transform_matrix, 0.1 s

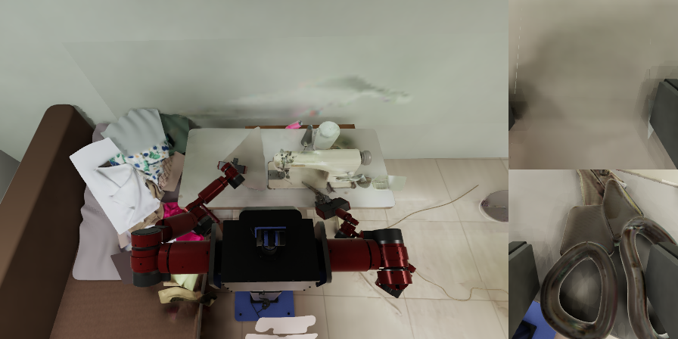R 363 -323 20, 62 24 -75, 36 -93 0, 58. L 592 154 17, 48 -11 -87, -23 -97 0, 78. Camera -173 31 1375, 48 1 -87, -1 -100 -2
right matrix: 0.695 0.362 0.621 0.363 0.268 -0.932 0.244 -0.323 0.667 -0.003 -0.745 0.020; gripper: 0.058
left matrix: 0.848 -0.227 0.479 0.592 -0.200 -0.974 -0.108 0.154 0.491 -0.005 -0.871 0.017; gripper: 0.078

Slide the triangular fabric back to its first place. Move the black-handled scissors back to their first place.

right matrix: 0.694 0.364 0.622 0.364 0.271 -0.932 0.243 -0.324 0.667 0.000 -0.745 0.020; gripper: 0.040
left matrix: 0.849 -0.227 0.478 0.592 -0.199 -0.974 -0.109 0.154 0.490 -0.003 -0.872 0.017
